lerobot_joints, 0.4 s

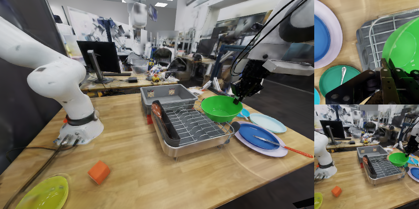R joints 6 9 3 -129 6 138 16, 531 98 248, 0 8 -100, 23 97 8, 4. Camera 272 552 469, 80 -25 -55, -28 -96 2
{"j1.pos": 6.2, "j2.pos": 9.4, "j3.pos": 2.8, "j4.pos": -128.7, "j5.pos": 6.4, "j6.pos": 138.4, "j7.pos": 16.2, "grip.pos": 4}

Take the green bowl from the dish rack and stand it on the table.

{"j1.pos": 6.6, "j2.pos": 9.1, "j3.pos": 2.8, "j4.pos": -129.1, "j5.pos": 5.4, "j6.pos": 139.6, "j7.pos": 17.5, "grip.pos": 0}
